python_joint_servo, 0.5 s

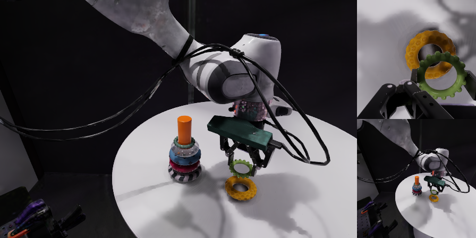R joints -15 37 -7 -96 7 134 -31, 634 -243 72, 0 1 -100, -11 99 1, 66. Camera 181 -469 489, 61 63 -48, 71 -70 -2
arm.servo_j([-0.262, 0.652, -0.120, -1.678, 0.118, 2.333, -0.536])
arm.gripper.move(0.066)

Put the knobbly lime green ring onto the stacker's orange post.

arm.servo_j([-0.235, 0.405, -0.126, -1.697, 0.070, 2.110, -0.472])
arm.gripper.move(0.045)
